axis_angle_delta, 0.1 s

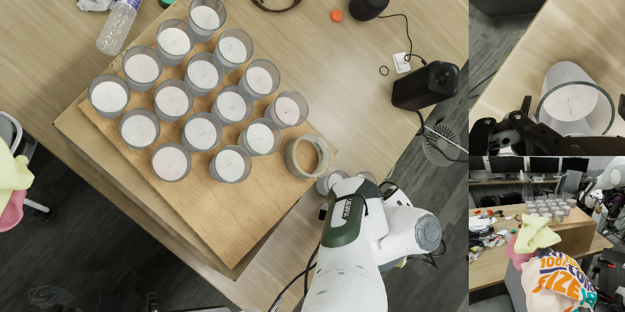R 436 -541 65, 10 -1 -99, 3 100 0, 80. Camera 447 12 1114, 12 -25 -96, -1 -97 26

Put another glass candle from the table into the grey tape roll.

position: 0.1 -0.3 -0.1; rotation: 0.55 -0.63 0.55 0.2
